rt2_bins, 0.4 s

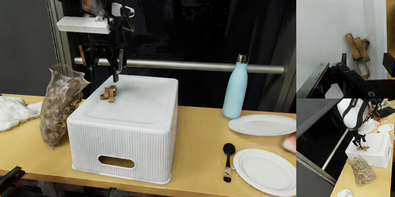R 604 19 223, -1 0 -100, 4 100 0, 63. Camera 88 -268 443, 86 25 -45, 29 -96 1

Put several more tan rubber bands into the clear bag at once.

0 128 127 109 128 128 128 71
